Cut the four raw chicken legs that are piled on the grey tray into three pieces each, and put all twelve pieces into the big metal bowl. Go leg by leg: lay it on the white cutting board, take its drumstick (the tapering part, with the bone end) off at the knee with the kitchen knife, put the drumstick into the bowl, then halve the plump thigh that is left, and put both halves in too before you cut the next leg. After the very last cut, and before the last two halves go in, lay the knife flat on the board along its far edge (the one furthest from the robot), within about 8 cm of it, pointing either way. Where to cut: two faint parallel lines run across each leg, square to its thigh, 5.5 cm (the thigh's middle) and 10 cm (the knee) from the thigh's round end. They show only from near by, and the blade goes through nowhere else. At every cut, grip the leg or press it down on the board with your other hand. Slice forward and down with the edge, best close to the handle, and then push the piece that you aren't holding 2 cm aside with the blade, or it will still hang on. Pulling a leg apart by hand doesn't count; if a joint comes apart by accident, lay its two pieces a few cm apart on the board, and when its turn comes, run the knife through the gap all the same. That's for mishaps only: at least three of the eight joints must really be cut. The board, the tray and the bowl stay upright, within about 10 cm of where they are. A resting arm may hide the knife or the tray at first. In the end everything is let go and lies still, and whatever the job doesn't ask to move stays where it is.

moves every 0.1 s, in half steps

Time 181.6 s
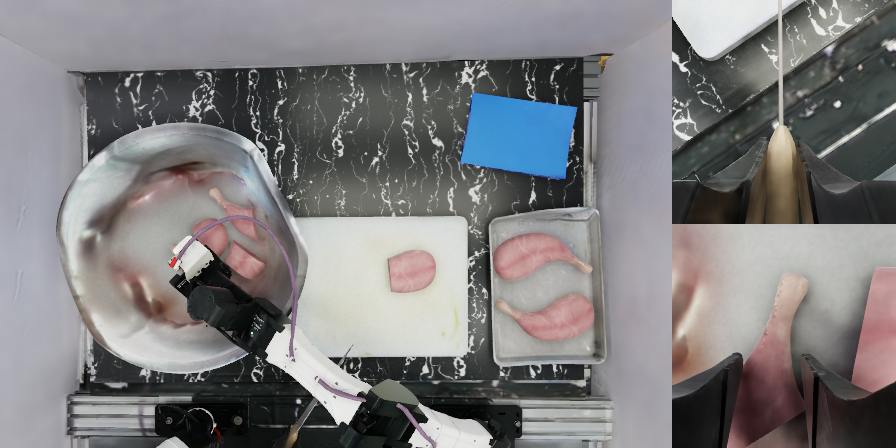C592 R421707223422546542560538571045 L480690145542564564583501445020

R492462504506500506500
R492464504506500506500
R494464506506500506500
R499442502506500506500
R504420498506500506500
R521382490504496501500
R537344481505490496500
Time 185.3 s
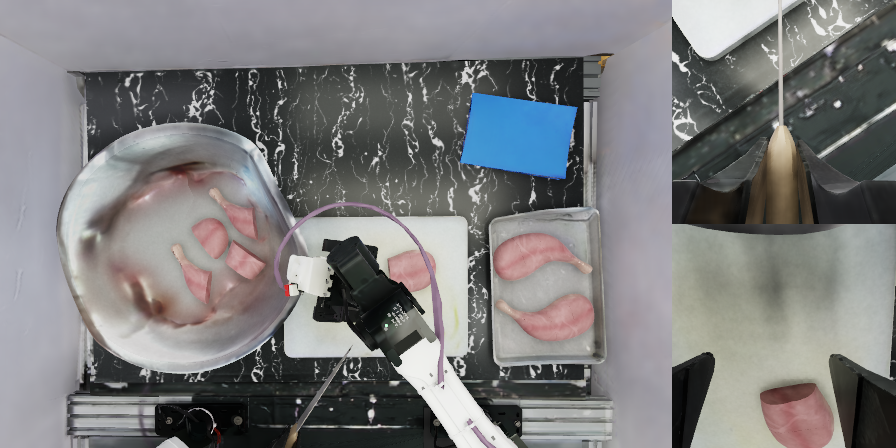C592 R505689220455590501514506599087 L480690145542564564583501445020

R579502497503480488500
R593508497504478483500
R581502501504484486500
R577506503506486487500
R567506501506486487500
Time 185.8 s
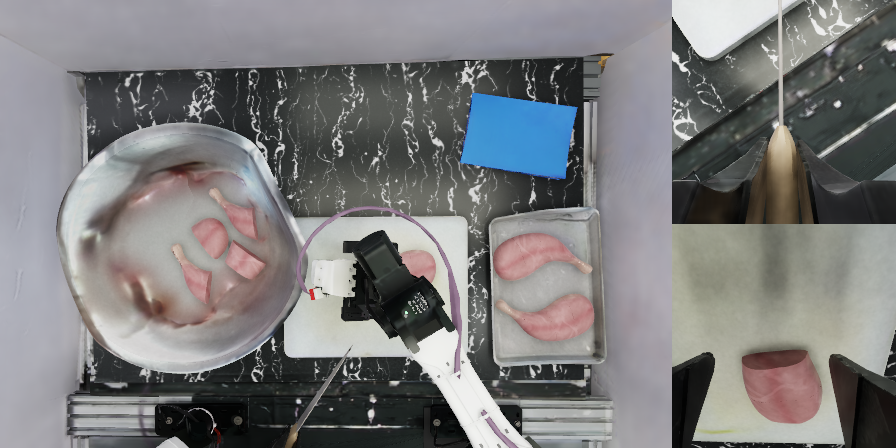C592 R518694220464593497503505600087 L480690145542564564583501445020

R563508499505486489500
R560504504505488489500
R553500504506492492500
R541494503504494493500
R533494500505496496500
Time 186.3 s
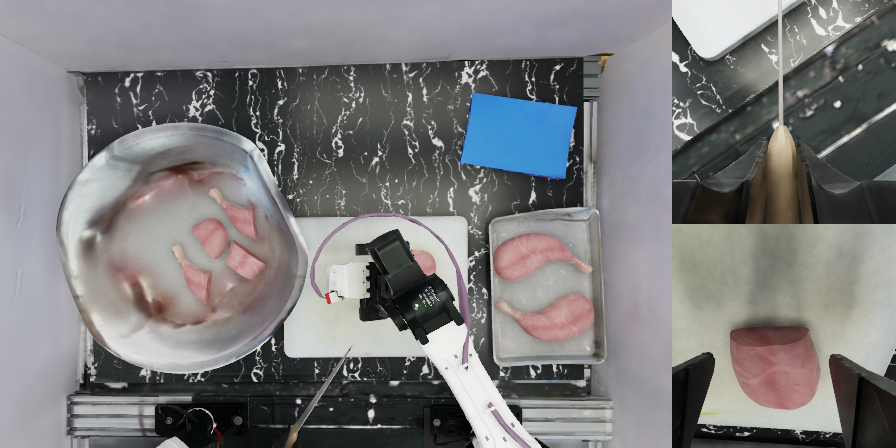C592 R526698220471596495495503600087 L480690145542564564583501445020

R528492502504498498500
R529496500502498497500
R527496503
R527496503504500498500
R527498503
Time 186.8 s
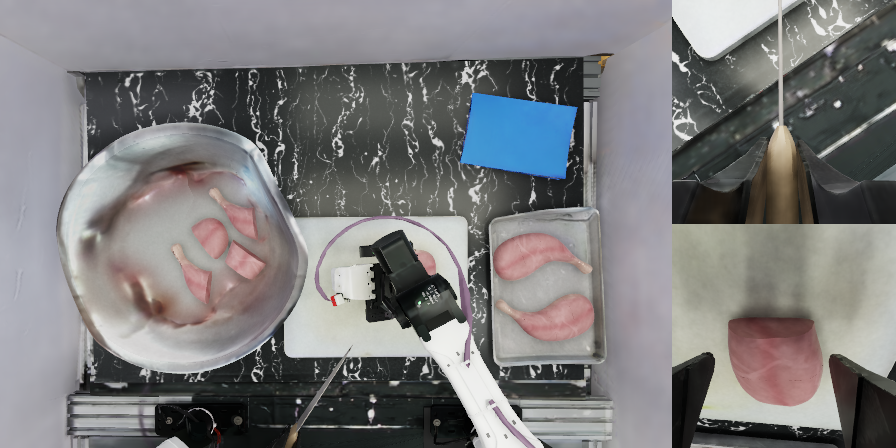C592 R530700219475597493491504599087 L480690145542564564583501445020

R520492506
R513488509506502502500
R511484509506502502500
R509484508506504502500
R508484506505504503500
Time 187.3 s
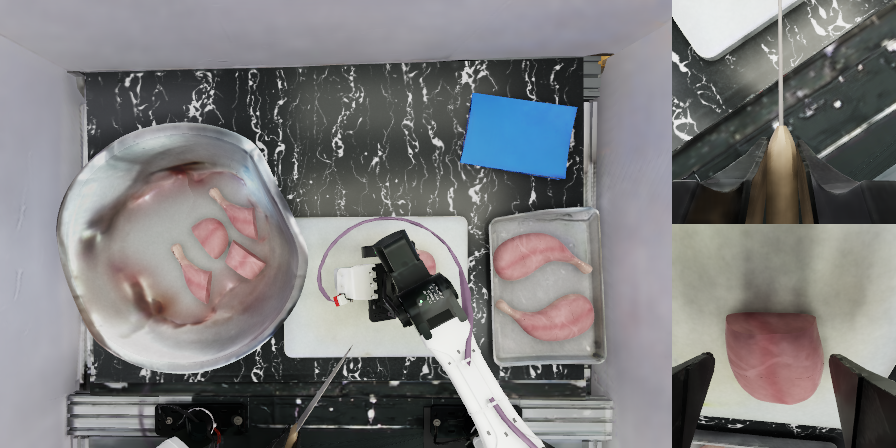C592 R531701220476597494490504599087 L480690145542564564583501445020

R508484506505504503500
R507484504505504503500
R504488505
R501496503
hold
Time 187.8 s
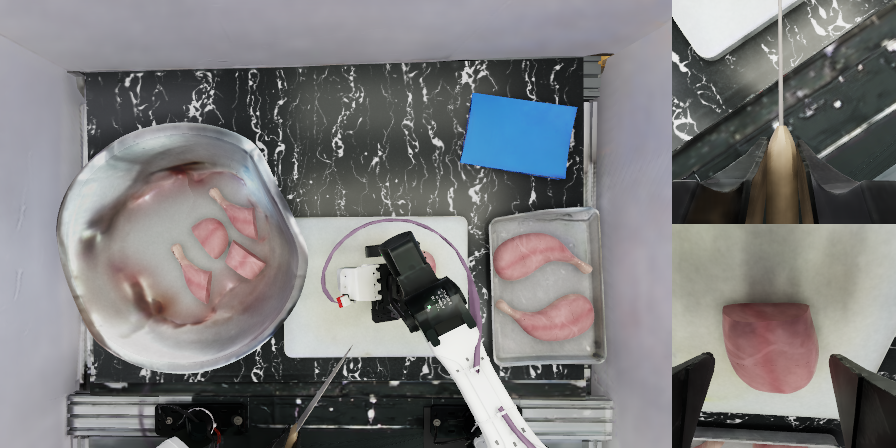C592 R532698220475597497491501600087 L480690145542564564583501445020

R498506499
R499506497
R498504499
R499504497
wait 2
R500508493497490501500
R501514488497478501500
R501528488497478501500
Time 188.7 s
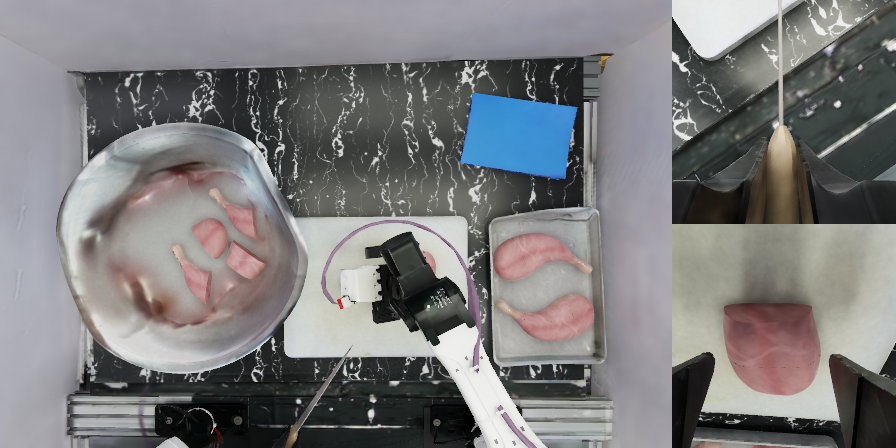C592 R532699220475597496488501599087 L480690145542564564583501445020

R499540490497482501500
R496534495499488502500
R493534500501492503500
R491534503501494503500
R492536502499494502500
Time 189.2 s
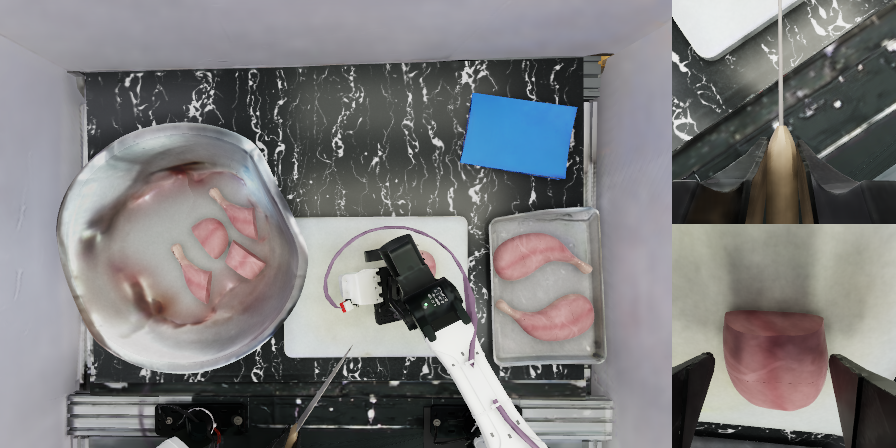C592 R533704219476597495484501599087 L480690145542564564583501445020

R492532502
R493534500499494502500
R494536498497494501500
R495538497497494501500
R494536498497494501500
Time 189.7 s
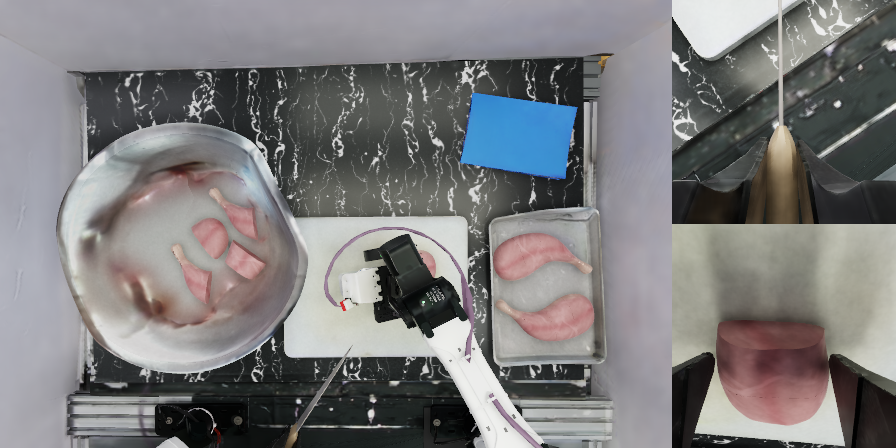C592 R533707219475597496484500599087 L480690145542564564583501445020

R494532498497496501500
R494526498496496499500
R494522498496496499500
R493518500497496501500
R493516500
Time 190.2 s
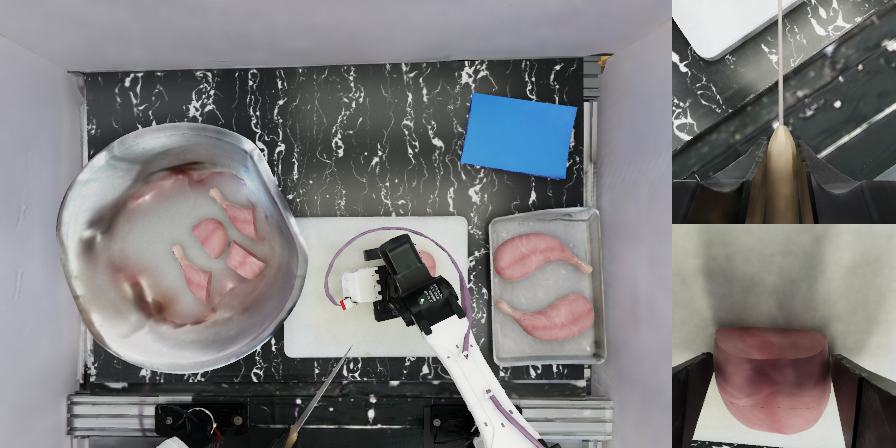C592 R533709219475597495484501599087 L480690145542565564583501445020

R493516500
R493514500
R493510500
R494506498
R496506499
R497506501
R496506499
R496506499
R496506499
R496506499
R496506499
R496506499
R497506501
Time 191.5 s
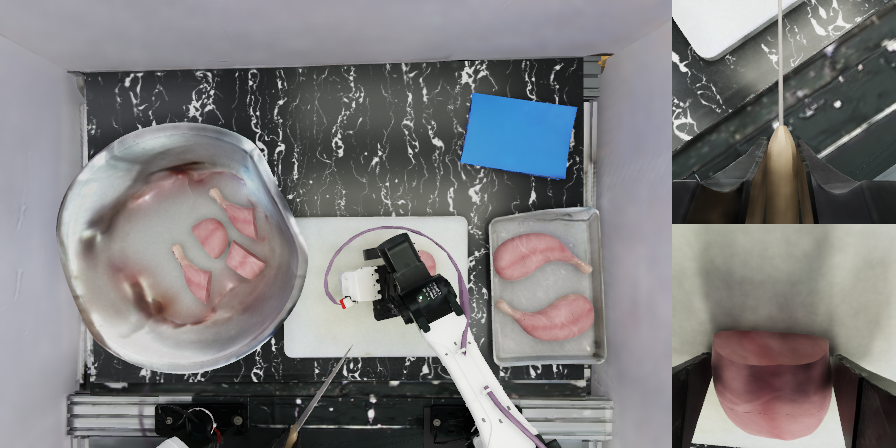C592 R533710219476597494484502599087 L480690145542565564583501445020

R497506501499496502460
R496506499499496502460
R496506499499496502460
R496504499499498502460
R496504499499498502460
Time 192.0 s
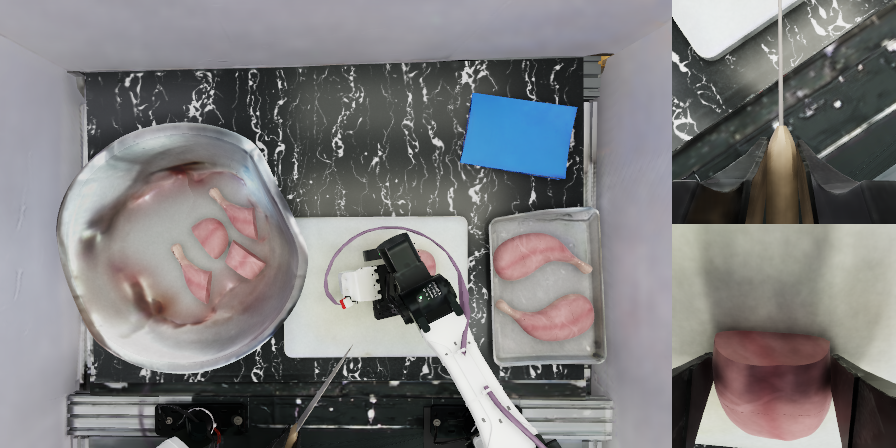C592 R533710219475597495483501599083 L480690145542565564583501445020

R496506499
R498498496499512502490
R501490491499526502490
R503486488499540502490
R507482483499554502490
R509486479499560502490
R510490473496566502490
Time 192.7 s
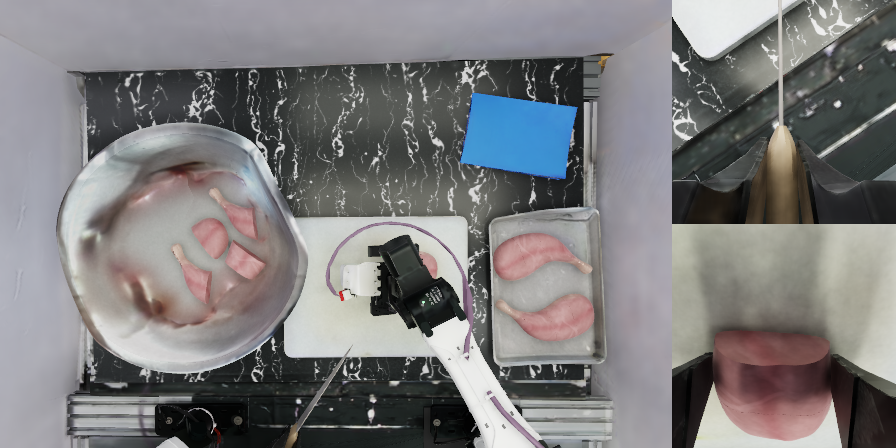C592 R533710220475597501500499600083 L480690145542565564583501445020

R512498467494566501490
R513506466492564502490
R512506464490550501490
R508508462487538501490
R507508461486528500490
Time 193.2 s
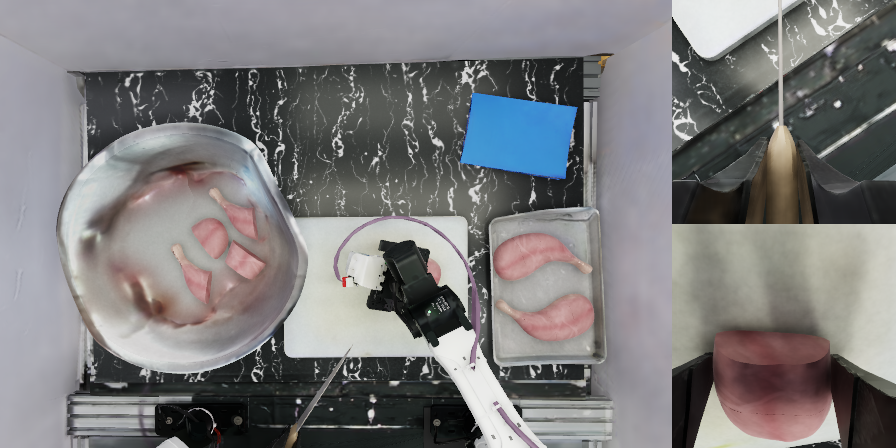C592 R535710220475596511522495597083 L480690145542565564583501445020

R504508462484522502490
R502508461484518502514
R502508461484516502506
R502508461484514502506
R504508462486512500500
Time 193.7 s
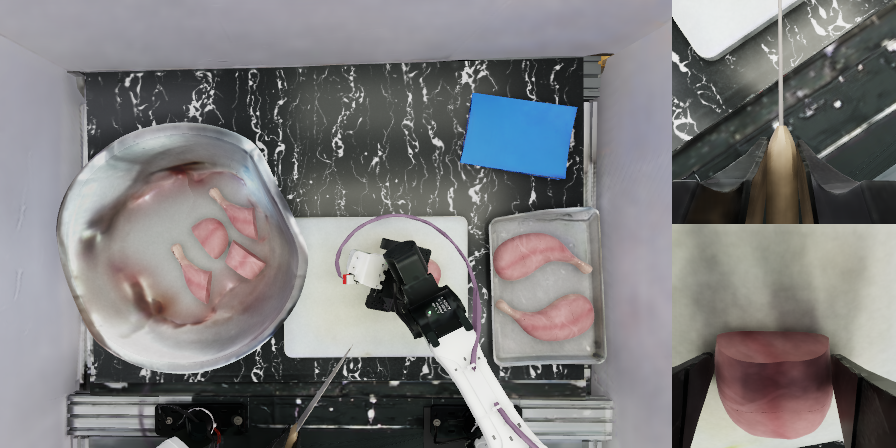C592 R535710220475596511526495597087 L480690145542565564583501445020

R504508462486512500500
R504508462486512500500
R504486462486512500500
R504466462486510500500
R507436461486510500500
R507406464487510498500
R508408469489510498500
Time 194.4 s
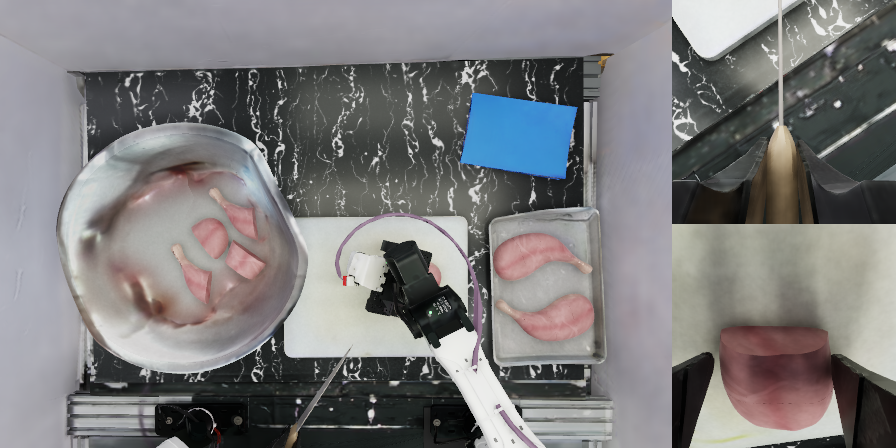C592 R534707218475597506526501596088 L480690145542565564583501445020

R510418478492524502500
R516436479492538502500
R519446482491550503500
R518446491491558506500
R522448493491564506500
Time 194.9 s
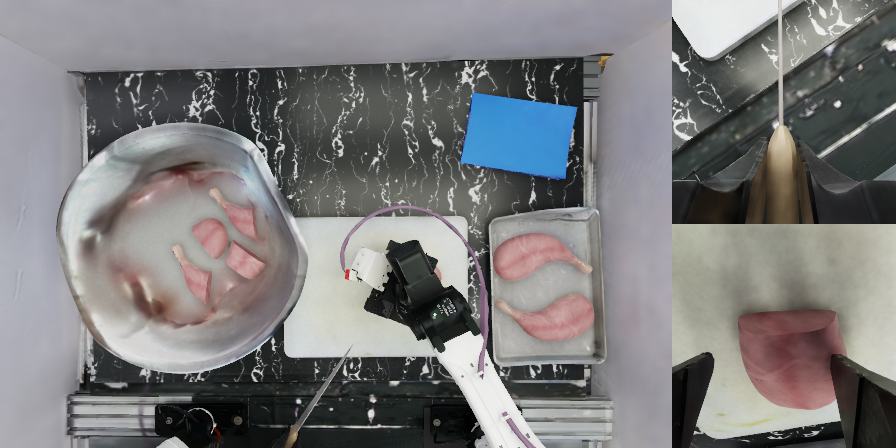C592 R535703216474596504540507591088 L480690145542565564583501445020

R527452492489570505500
R528454490488570504460
R530458487486570503460
R530460484483570503460 L511498512
R525464476481570504460 L523496523500498500490
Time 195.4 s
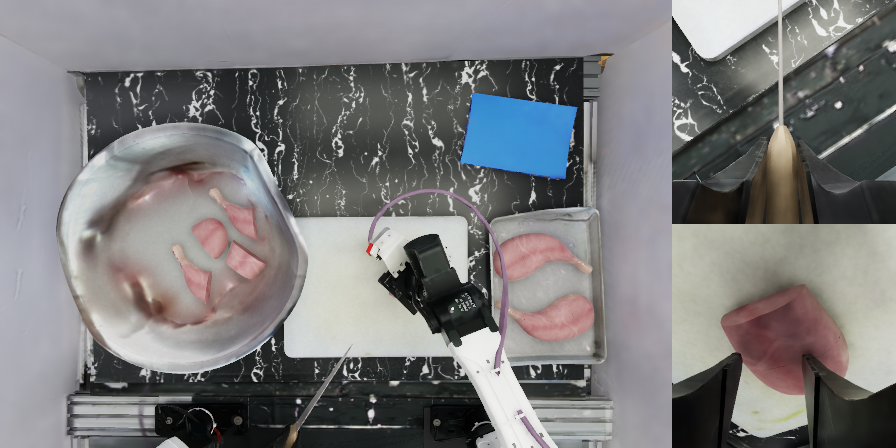C592 R538702215473596505568515572039 L480690146541564565584502446020

R524464482485566504460 L545494541500494500490
R523466487488562504469 L563490549498496499490
R520466487491554503490 L573488546497498498490
R522468486491550503500 L586478545494502494490
R520468484492548502500 L596470544495504489490
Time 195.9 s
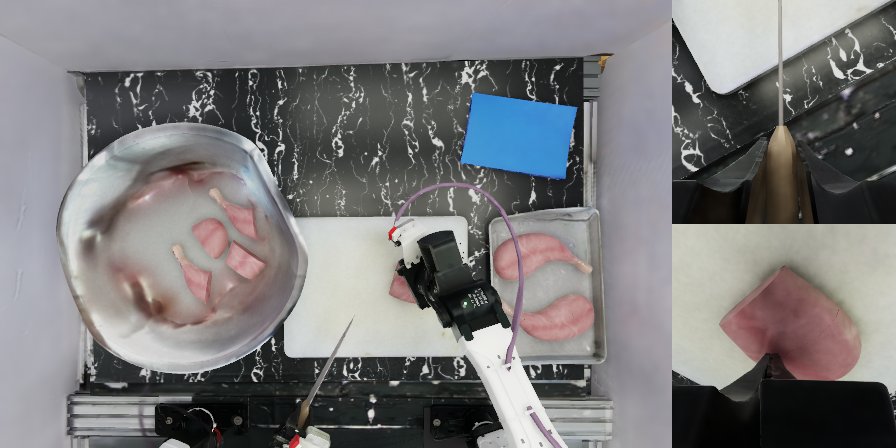C592 R540702215472596505584522549000 L486691157531566568588506453020

R520466487492550502500 L599470549495504489490
R522464488493550503500 L602470553495502489490
R521464490493550503500 L603470554495502489490
R522464488493550503500 L603468554496502488490
R520466492493550503500 L602468556496502488490
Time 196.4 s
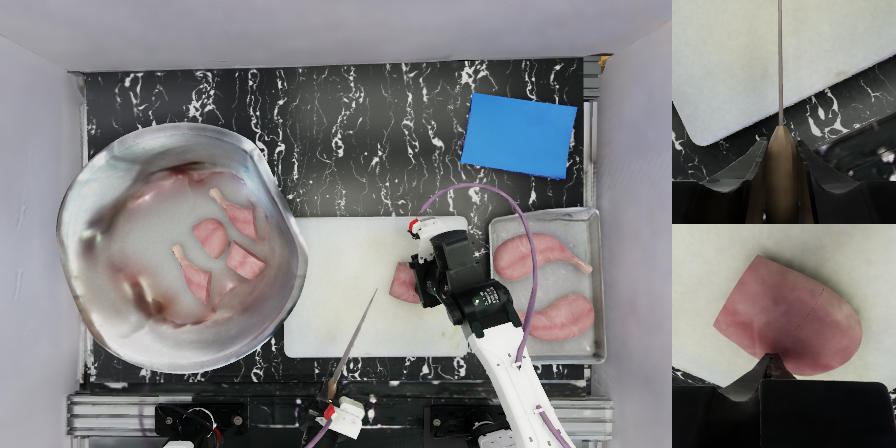C592 R542702214472596505593526528000 L500690169527568568590507458020

R520466492493548503500 L598468558498500489490
R520466492494548501500 L599468561498500489490
R520466492494550501500 L599470561499498487490
R520466492494550501500 L596470561499498487490
R519466493496550502500 L594472560499498487490
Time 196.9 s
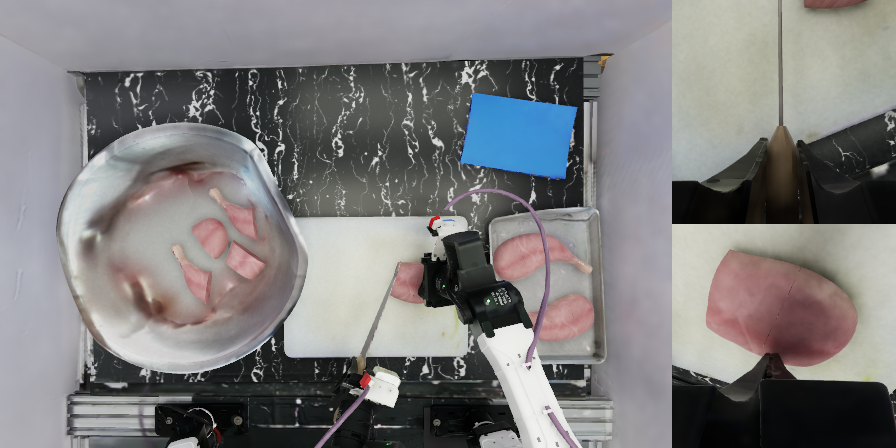C592 R545702213472596504596528505000 L514688181523569569593506463020

R517468497499540502500 L573472541499500487490
R516468498499538502500 L563486535498502489490
R514468500500536500500 L554496526498504492490
R514468500500536500500 L558502529498504492490
R514470500500534500500 L558502529499504490490
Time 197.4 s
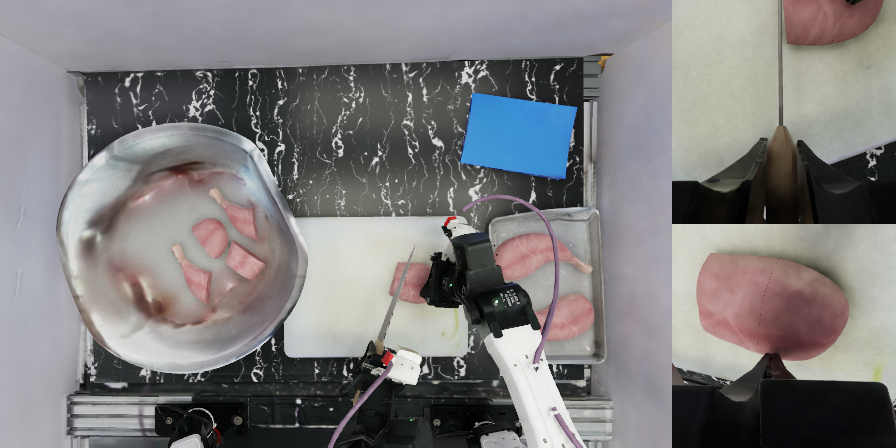C592 R546702212471596504595529489000 L521691188520570568593507465020

R514468500503530499500 L553496525501504488490
R513468502503526499500 L549486520503506485490
R513468502503524499500 L547480516501506484490
R513468502503524499500 L546482514501506484490
R514470500503526499500 L545484515501504484490
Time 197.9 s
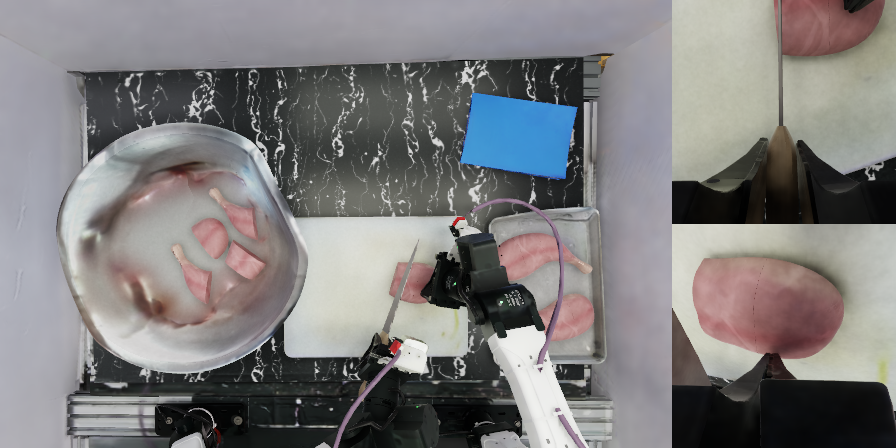C592 R546702212471596505593530480000 L524693191520570568593507465020

R514470500503526499500 L545488515503504485490
R516470498503526499500 L545490515503504485490
R513468502504524498500 L543486514503504485490
R513468502504520498500 L541480510503504485490
R511470502504518498500 L537474510503504485490
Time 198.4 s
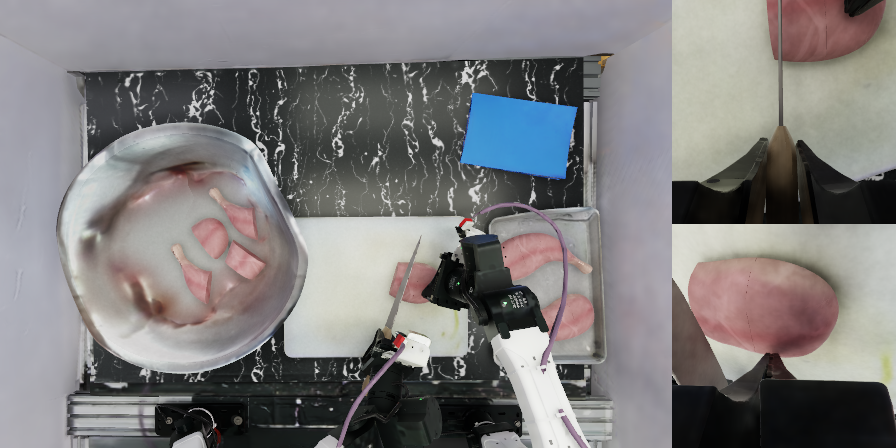C592 R547702212471595505592530473000 L526696192520571568593508465020

R512470501507514497500 L536472507503504485490
R512470501507514497500 L534472506503504485490
R512470501507514497500 L534474506503504485490
R511472502507512497500 L530476505502504487490
R510484499502508497500 L521486504501504491490
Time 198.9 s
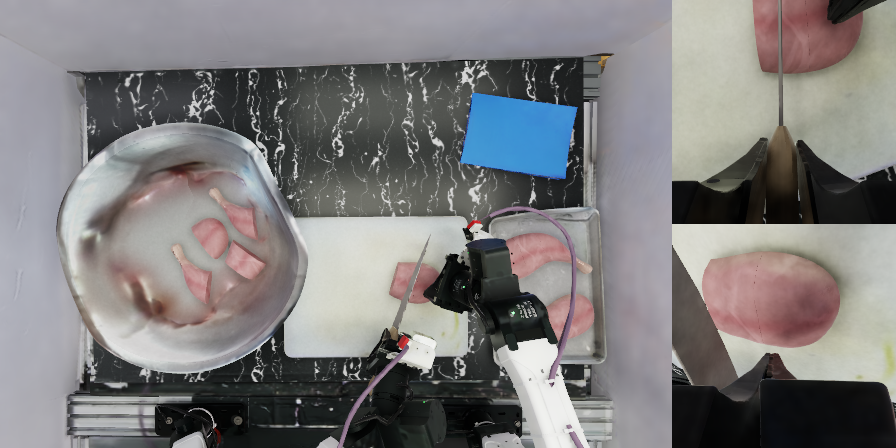C592 R547697213470595510590532469000 L529693193524569569593503464020

R508498496498504496500 L511494502
R506506494496502495500
R504506493
R503506495
R501506496
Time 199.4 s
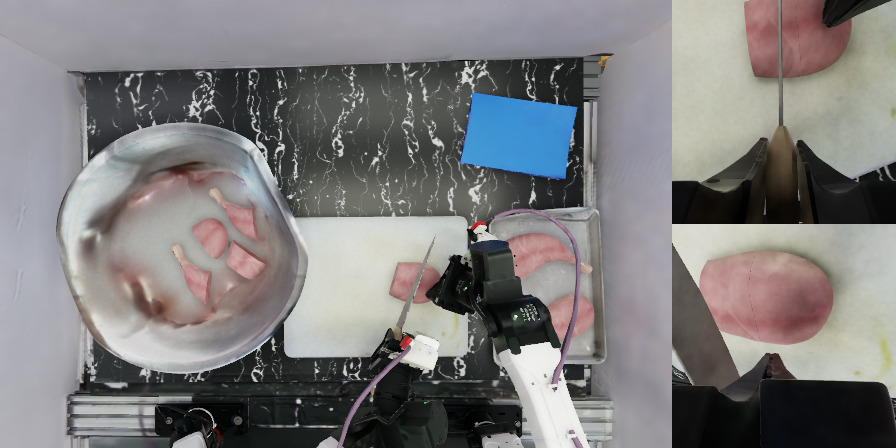C592 R548697213472596511590530467000 L530692193526568568593502463020

R499504497
R498504499
hold
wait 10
R504510508500494500500 L509506501497494501490
R507520514500490500500 L518508502496490502490
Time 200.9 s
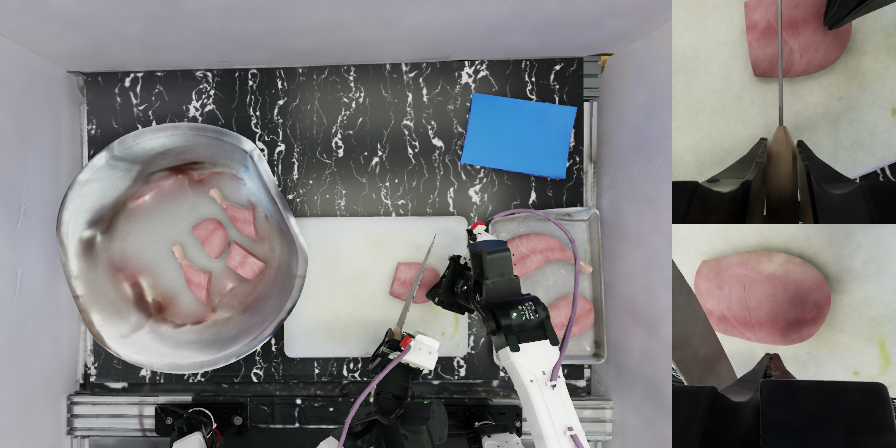C592 R549699212473596509590529467000 L531693193526569568593502463020

R507520514500490500500 L519508503496490502490
R505518518503492502500 L519506503496488499490
R505508522508496503500 L513504499496488502490
R503506524509496504500 L514500500497486501490
R503508521508498503500 L514500500497488501490
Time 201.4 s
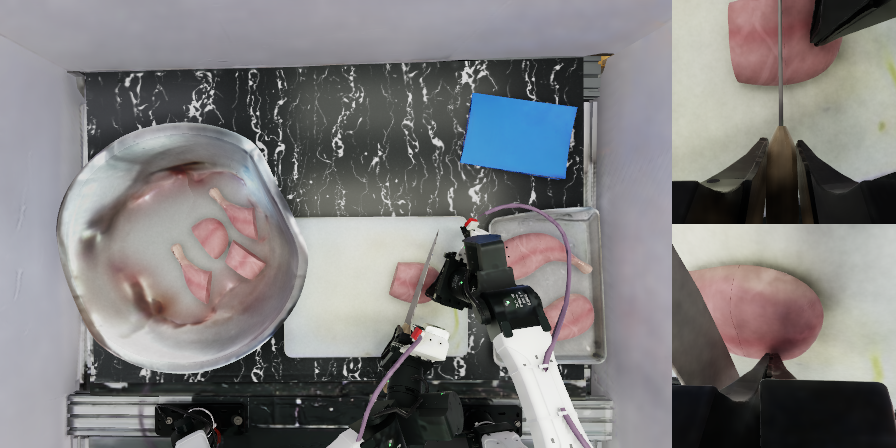C592 R549703213473596506592527471000 L536695194522571567595501468020

R502512516507498504500 L506506499499490502490
R503514514507500504500 L499508497501492503490
R503518514507500504500 L499510497501494503490
R503520514506500502500 L499506497503494502490
R501518513506500502500 L501500498503494502490
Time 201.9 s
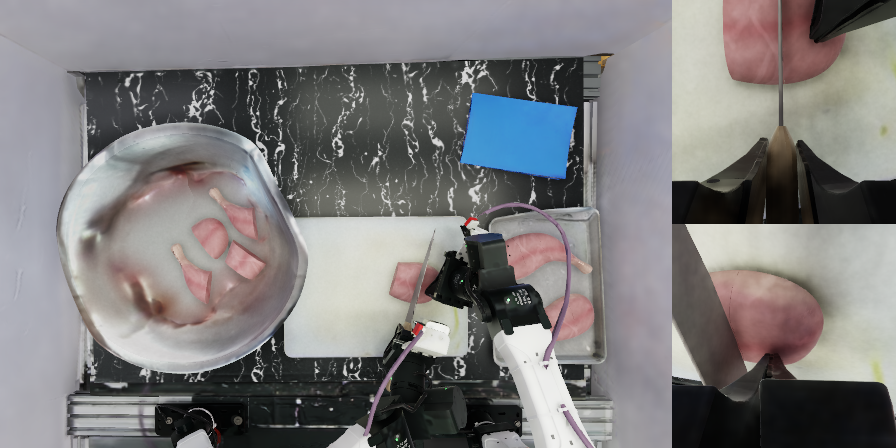C592 R549703213472596506591529470000 L536698194519573566595501470020

R502518511507498500500 L501494498504496501490
R502518511507498500500 L501492498
R503518514507498500500 L500492500
R503518514507500500500 L500492500504496501490
R503518514507500500500 L500492500
